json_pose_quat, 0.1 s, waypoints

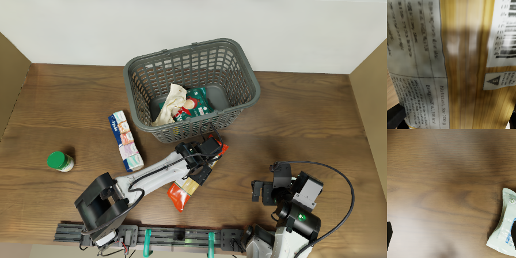R 183 -304 149, 49 -2 -87, 3 -100 4, 104. L 234 -55 72, 7 -9 -99, -62 -78 3, 76. Camera 70 -45 893, 38 1 -93, 4 -100 0
{"right": {"position": [0.183, -0.304, 0.149], "rotation": [0.014, 0.967, 0.018, 0.253], "gripper": 0.104}, "left": {"position": [0.234, -0.055, 0.072], "rotation": [0.031, 0.943, -0.327, 0.051], "gripper": 0.076}}

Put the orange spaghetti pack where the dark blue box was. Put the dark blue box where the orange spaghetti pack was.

{"right": {"position": [0.169, -0.323, 0.149], "rotation": [-0.015, 0.958, 0.056, 0.280], "gripper": 0.105}, "left": {"position": [0.249, -0.103, 0.070], "rotation": [0.022, 0.935, -0.350, 0.058], "gripper": 0.070}}
